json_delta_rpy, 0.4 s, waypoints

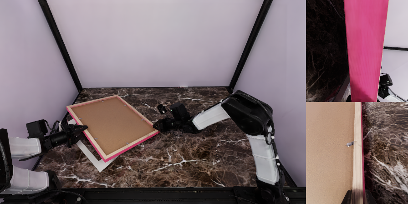R 351 6 26, 36 76 -55, 59 -64 -49, 16. L 272 353 100, 66 -70 -29, 21 -20 96, 19. Camera -177 16 671, 75 1 -66, 0 -100 -1

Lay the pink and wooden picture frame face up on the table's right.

{"right": {"position": {"x": -0.1, "y": -1.5, "z": 2.9}, "rotation": {"roll": 0.5, "pitch": 0.0, "yaw": 0.0}, "grip": 0.33}, "left": {"position": {"x": -0.6, "y": -0.2, "z": -1.4}, "rotation": {"roll": -0.5, "pitch": 0.6, "yaw": 0.2}, "grip": 0.00}}
